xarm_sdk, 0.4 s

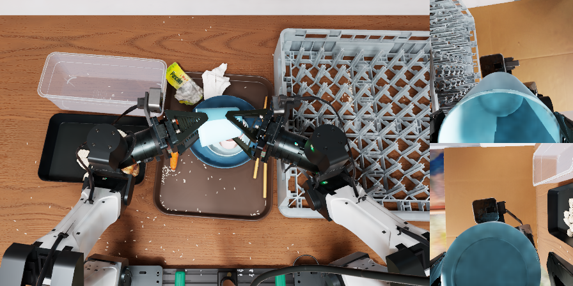R 296 -5 252, 40 91 -2, -4 -1 -100, 71. L 295 57 258, 37 -93 1, -13 -4 99, 75. Camera 16 29 913, 34 0 -94, 0 -100 0
right.set_servo_cartesian([295.7, -5.3, 251.9, -91.2, 1.9, -23.8])
right.set_gripper_position(615)
left.set_servo_cartesian([295.1, 56.6, 257.8, 89.2, -7.8, 21.7])
left.set_gripper_position(655)

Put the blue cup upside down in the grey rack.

right.set_servo_cartesian([298.5, -4.3, 257.7, -90.6, 0.4, -23.8])
right.set_gripper_position(261)
left.set_servo_cartesian([294.1, 55.7, 259.5, 88.9, -8.3, 21.3])
left.set_gripper_position(300)
